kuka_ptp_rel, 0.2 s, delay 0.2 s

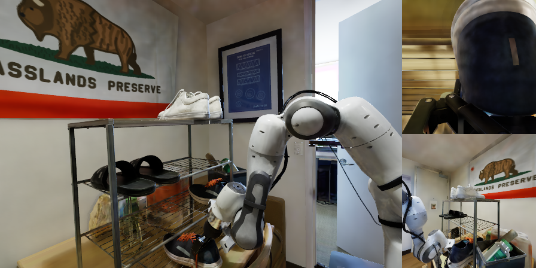R joints 24 35 -16 -133 -6 197 20, 624 77 91, 52 -2 -86, 3 100 0, 80. Camera 141 700 608, 60 -80 -5, -80 -60 -3

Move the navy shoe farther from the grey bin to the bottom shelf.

PTP_REL {A1 0.16, A2 -0.01, A3 -0.13, A4 -0.02, A5 -0.02, A6 -0.05, A7 0.09}
GRIP(87.8)
